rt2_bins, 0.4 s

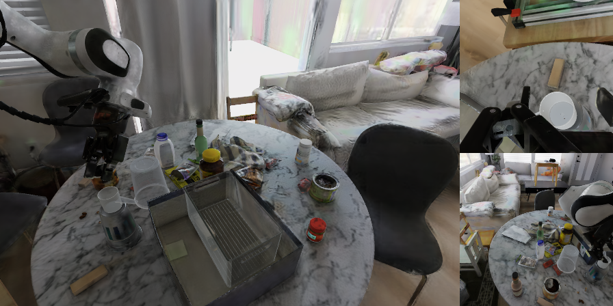R 393 -23 214, -67 -31 -67, -11 94 -33, 72. Camera 222 -515 583, 68 46 -57, 57 -82 1

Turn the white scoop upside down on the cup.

0 128 130 120 118 162 174 46
